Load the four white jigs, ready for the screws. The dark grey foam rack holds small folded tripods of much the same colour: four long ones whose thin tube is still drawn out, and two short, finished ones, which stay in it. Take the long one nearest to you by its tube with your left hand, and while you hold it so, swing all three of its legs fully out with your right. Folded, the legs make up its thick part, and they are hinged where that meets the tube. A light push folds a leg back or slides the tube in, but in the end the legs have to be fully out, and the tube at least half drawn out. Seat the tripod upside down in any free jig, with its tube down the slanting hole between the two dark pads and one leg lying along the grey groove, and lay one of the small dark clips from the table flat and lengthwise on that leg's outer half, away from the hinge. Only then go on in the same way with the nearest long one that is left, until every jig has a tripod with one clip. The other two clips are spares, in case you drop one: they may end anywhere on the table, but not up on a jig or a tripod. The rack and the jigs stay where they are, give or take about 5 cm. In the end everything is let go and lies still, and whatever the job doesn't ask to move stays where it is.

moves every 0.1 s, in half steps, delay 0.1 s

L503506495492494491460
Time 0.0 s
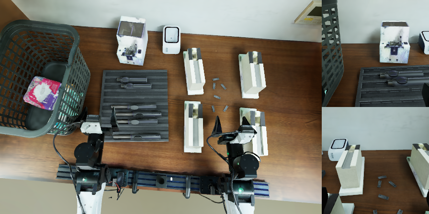C572 R568678298501507600600507499099 L444677307501509600600502499099

L509510490487486484460
L506506487484478474460
L494490487485466470464
L484488486486458466476
L481492485484454464493
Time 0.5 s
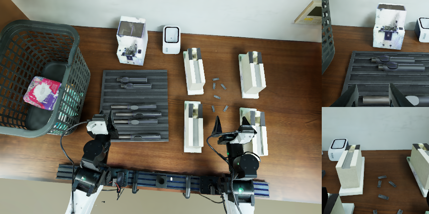C572 R568678298501507600600507499099 L450684305499526596600492503024

L479492483486450462500
L481488485487450458500
L486486486489450455500
L492486487491452455500
L500486490492454453500
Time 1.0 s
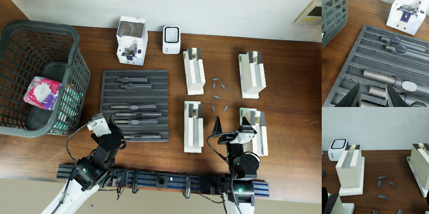C572 R568678298501507600600507499099 L450688300484547586594480529024

L505486491492454453500
L509490490492456451500
L513492492492458451500
L517496491490458451500
L525500490488462451500
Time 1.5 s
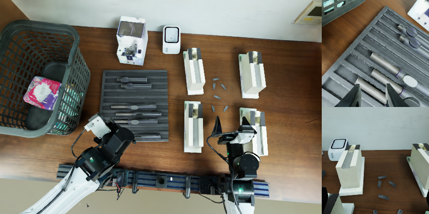C572 R568678298501507600600507499099 L450690296475563573578468554024

L528504487486464452500
L530506487484466452500
L530508485482466452500
L530508485480468455500
L528510485478466455500
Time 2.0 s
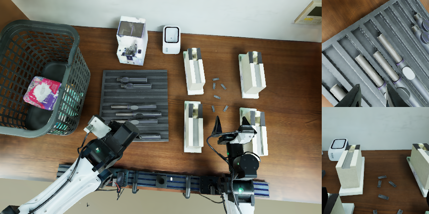C572 R568678298501507600600507499099 L454693293478578558556462573024

L528510485478468455500
L528510483477468457500
L529512481475468457500
L532510483477468457500
L532510483475470457500
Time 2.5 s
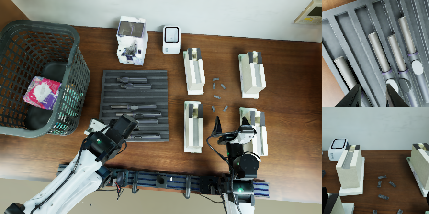C572 R568678298501507600600507499099 L458698290487591540530465589024

L531512481475470459500
L531516481473470460500
L530520483474474464500
L526522486477478471500
L524522486480482477500
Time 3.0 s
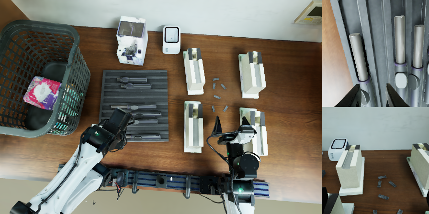C572 R568678298501507600600507499099 L461702286500598522508478597024

L519518491485486482500
L513518492488490488500
L507520493491494493500
L505524491491496495500
L502526489489494498500
